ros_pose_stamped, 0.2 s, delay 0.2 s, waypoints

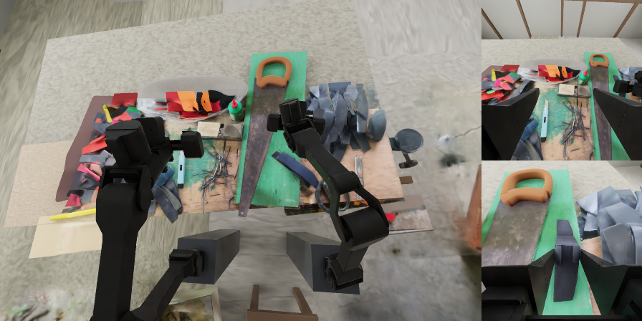R 504 -113 46, 66 -11 -74, -14 -99 2, 37. L 355 234 284, 78 1 -63, 3 -100 2, 85. Camera 144 0 778, 26 11 -96, 4 -99 -10
right_pose: {position: {x: 0.5043, y: -0.1128, z: 0.0460}, orientation: {x: 0.931, y: -0.062, z: 0.358, w: 0.036}}
right_gripper: {position: 0.0372}
left_pose: {position: {x: 0.3546, y: 0.2342, z: 0.2840}, orientation: {x: 0.902, y: 0.017, z: 0.432, w: 0.002}}
left_gripper: {position: 0.0853}

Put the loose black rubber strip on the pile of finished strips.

right_pose: {position: {x: 0.5063, y: -0.1127, z: 0.0520}, orientation: {x: 0.915, y: -0.058, z: 0.397, w: 0.039}}
right_gripper: {position: 0.0528}
left_pose: {position: {x: 0.3545, y: 0.2344, z: 0.2840}, orientation: {x: 0.902, y: 0.017, z: 0.432, w: 0.001}}
left_gripper: {position: 0.0854}
